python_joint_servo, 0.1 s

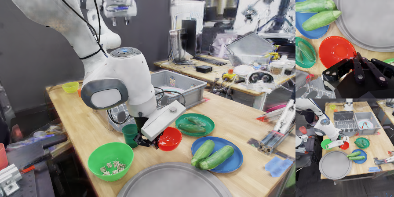R joints -32 21 15 -141 8 175 -121, 514 -141 98, 26 3 -97, -97 -5 -26, 6. Camera 231 -523 502, 51 75 -43, 81 -59 -6
arm.servo_j([-0.552, 0.368, 0.264, -2.469, 0.141, 3.057, -2.104])
arm.gripper.move(0.006)

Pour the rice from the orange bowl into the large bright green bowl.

arm.servo_j([-0.500, 0.520, 0.228, -2.388, 0.107, 3.153, -2.118])
arm.gripper.move(0.000)
